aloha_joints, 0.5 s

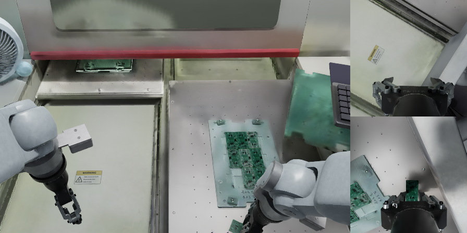R joints -99 -70 48 118 -70 24 10, 391 -134 70, 9 15 -98, -89 46 -1, 33. L joints 82 71 -30 -105 -93 27 44, 415 288 179, 0 0 -100, -87 -50 0, 100. Camera 115 50 857, 65 -1 -76, -2 -100 0
[1.437, 1.240, -0.524, -1.840, -1.621, 0.480, 0.762, 0.99, -1.720, -1.221, 0.833, 2.058, -1.214, 0.416, 0.178, 0.33]

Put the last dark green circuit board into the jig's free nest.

[1.437, 1.240, -0.524, -1.840, -1.621, 0.480, 0.762, 1.00, -1.683, -1.241, 0.850, 2.014, -1.053, 0.503, 0.160, 0.21]
